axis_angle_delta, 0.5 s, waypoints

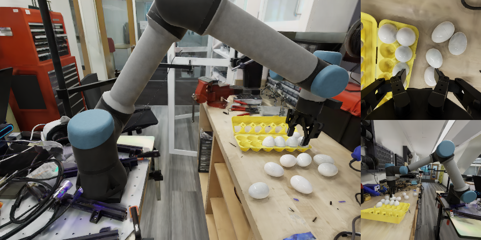R 686 120 96, -3 -1 -100, 17 -98 0, 60. Camera 223 -465 455, 4 90 -44, 100 -4 2

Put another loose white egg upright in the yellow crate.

position: -1.3 -3.7 -1.1; rotation: -0.23 0.95 0.21 33.6; gripper: 6.0
